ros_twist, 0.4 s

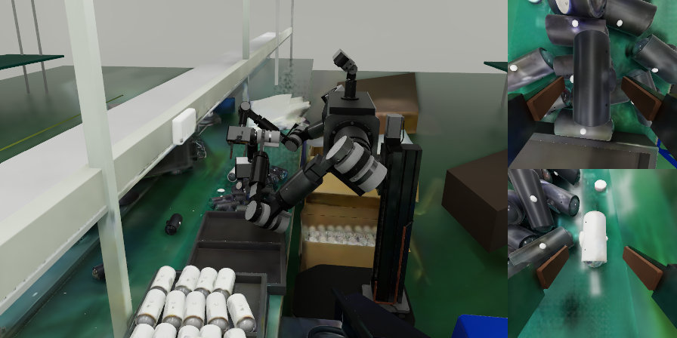R 529 -439 103, 5 59 -81, 100 -9 0, 65. L 394 -30 100, 8 -37 -93, -98 -21 0, 67. Camera 125 1768 854, 13 -93 -34, -99 -14 0

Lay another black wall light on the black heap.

right_twist: {linear: {x: 0.000, y: 0.000, z: 0.000}, angular: {x: 0.00, y: 0.00, z: 0.00}}
right_gripper: {position: 0.064}
left_twist: {linear: {x: 0.122, y: 0.173, z: 0.086}, angular: {x: -0.01, y: 0.07, z: 0.58}}
left_gripper: {position: 0.074}
